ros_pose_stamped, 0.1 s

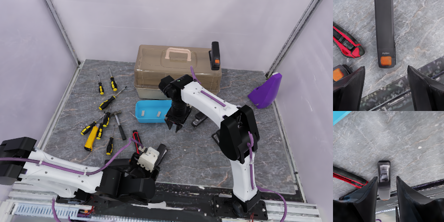R 284 -33 110, 5 -4 -100, -43 -90 1, 28. L 107 58 83, 74 -35 -57, -45 -89 -4, 60. Camera -127 -19 854, 55 3 -83, 7 -100 1
right_pose: {position: {x: 0.2840, y: -0.0331, z: 0.1100}, orientation: {x: 0.975, y: -0.220, z: 0.031, w: 0.013}}
right_gripper: {position: 0.0282}
left_pose: {position: {x: 0.1070, y: 0.0577, z: 0.0832}, orientation: {x: 0.860, y: -0.213, z: 0.455, w: 0.092}}
left_gripper: {position: 0.0599}

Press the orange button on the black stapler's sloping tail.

right_pose: {position: {x: 0.2828, y: -0.0263, z: 0.1036}, orientation: {x: 0.975, y: -0.219, z: 0.039, w: 0.012}}
right_gripper: {position: 0.0279}
left_pose: {position: {x: 0.1048, y: 0.0592, z: 0.0933}, orientation: {x: 0.830, y: -0.188, z: 0.513, w: 0.110}}
left_gripper: {position: 0.0601}
